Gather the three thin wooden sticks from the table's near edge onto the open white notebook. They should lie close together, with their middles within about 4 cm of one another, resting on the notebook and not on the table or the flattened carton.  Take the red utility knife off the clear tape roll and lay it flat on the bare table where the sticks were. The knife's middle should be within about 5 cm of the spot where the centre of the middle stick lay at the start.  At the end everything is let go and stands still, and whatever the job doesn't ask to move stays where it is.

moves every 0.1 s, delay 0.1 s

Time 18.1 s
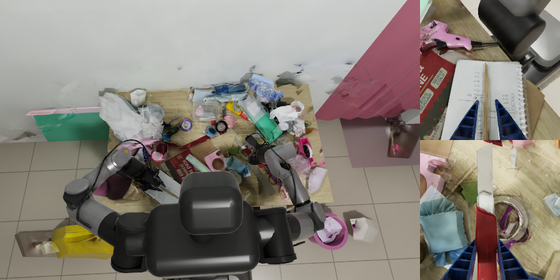C569 R547824352470591529571500571026e586758270 L435823310561572466451501413020e379732284

R500493500 L497490503
R501492500e511490503 L496487503
R501492501e512488503 L495487505
R501496500 L498493504
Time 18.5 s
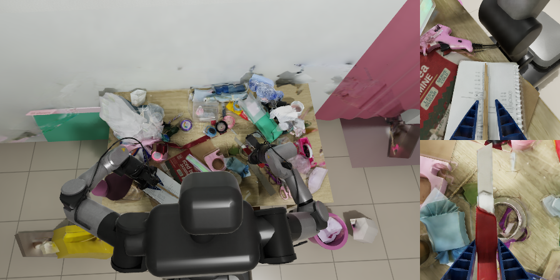C569 R547821352470591529571501571026e588756270 L433819311561572466451501413020e378729283

R499498500 L500497502
hold
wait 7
R502500494501497499490e503498496
R505501477501490496490e511494485
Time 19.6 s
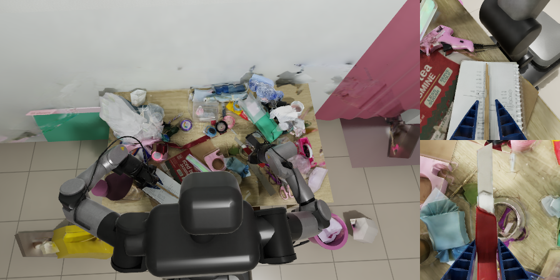C569 R547820352470591529570500571026e591754270 L433818311561572466451501413020e378728283

R509502453500481493490e519487473
R509502432498474492490e525479464
R506500418497469492490e526472461
R500497411495466494490e524467462
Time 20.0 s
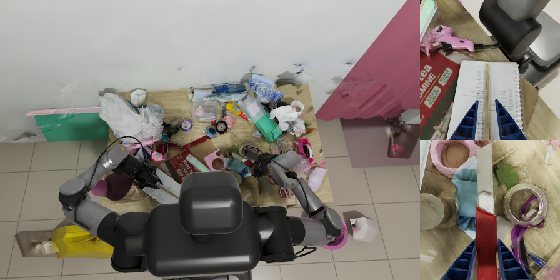C569 R548819332471593521545494589026e597748260 L433818311561572467451501413020e378728283

R495494414494468496490e520467468
R494492427495474498490e515471476
R496494452496484499490e509480485
R499498479498494500490e504492494
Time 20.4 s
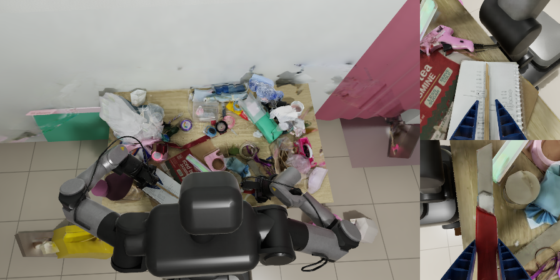C569 R546817302470595503505499600026e605737249 L433818311561572467451501413020e378728283

R501500495
hold
hold
hold
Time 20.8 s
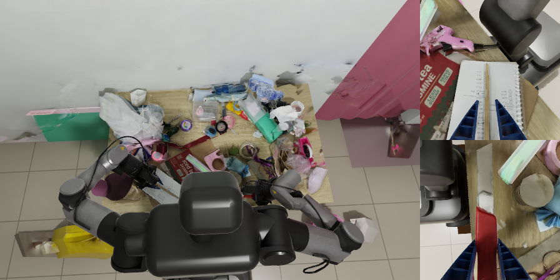C569 R545816299470595501502500600026e605735247 L433818311561572467451501413020e378728283

R501505500
R501510500
R500513500
R499514500e499503504
R499515500e499503504
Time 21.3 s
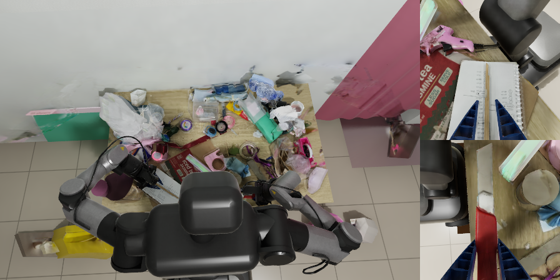C569 R546820299470595501502500600026e605737247 L433818311561572467451501413020e378728283

R501515499
R500511500
R499511500
R499513501
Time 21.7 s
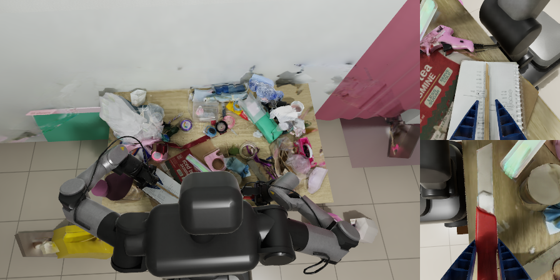C569 R546825299470595501502500600026e604738248 L433818311561572467451501413020e378728283

R499515500
R499515500
R499514500
R499514500
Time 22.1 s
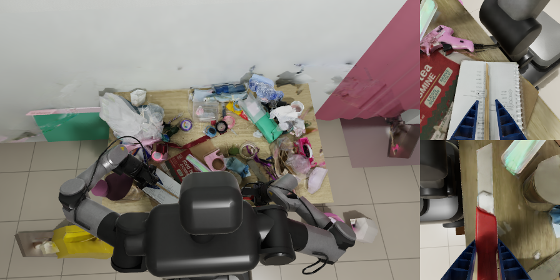C569 R546831299470595501502500600026e602741247 L433818311561572467451501413020e378728283

R499514500
R499514500
R499512500
R499510500
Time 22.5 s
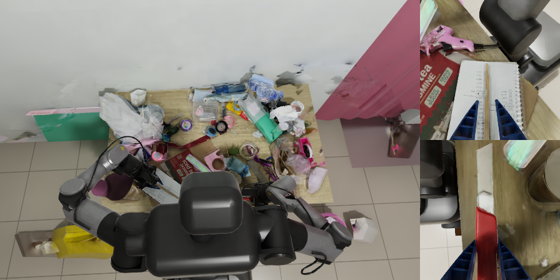C569 R546837299470595501502500600026e600744247 L433818311561572467451501413020e378728283

R500507500
R500504500
R499501500500500500521
R498500500500500500521
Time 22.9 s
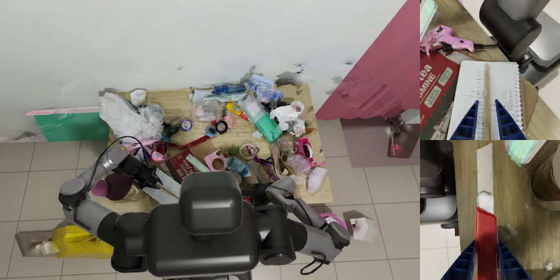C569 R546839299470595501502500600027e600745247 L433818311561572467451501413020e378728283

R499500500500500500518
hold
R500498500
R499495500
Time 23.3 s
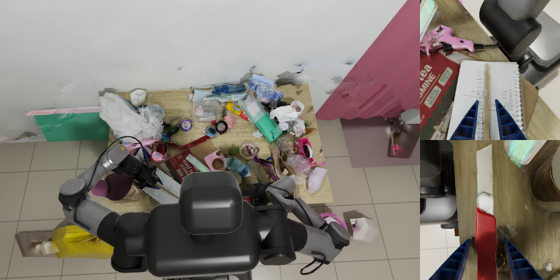C569 R546839299470595501502500600045e600745247 L433818311561572467451501413020e378728283

R501490500
R503487500
R504486500
R503489500
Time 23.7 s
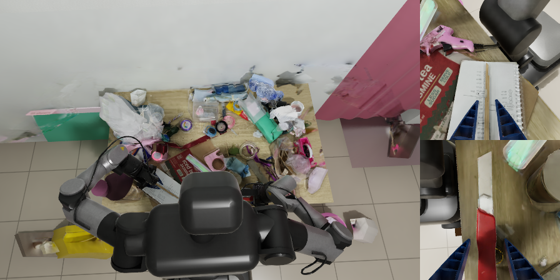C569 R546835299470595501502500600045e601743247 L433818311561572467451501413020e378728283

R504489500
R505487499
R506485500
R505485500
